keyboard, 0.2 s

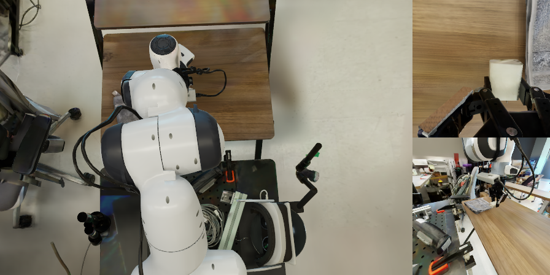R -122 1226 482, 0 100 0, -100 0 -9, 38. Camera 1297, -1 97 25, 100 1 0

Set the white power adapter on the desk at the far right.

> d19 f1 w9 q1 x38
